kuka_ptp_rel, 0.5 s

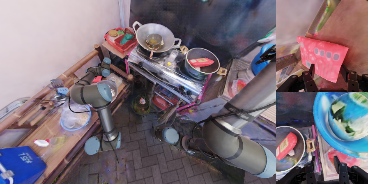R joints -125 -94 -38 -119 86 14, 306 -699 664, 22 -26 -94, -76 -65 0, 48. L joints -87 -135 -78 -65 125 -4, 703 365 33, -11 56 -82, 4 -83 -56, 65. Camera 85 -8 984, 38 -9 -92, -11 -99 5

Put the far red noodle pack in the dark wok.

R: GRIP(47.7)
L: PTP_REL {A1 -0.40, A2 -1.06, A3 0.36, A4 0.32, A5 3.62, A6 -1.16}
L: GRIP(64.2)
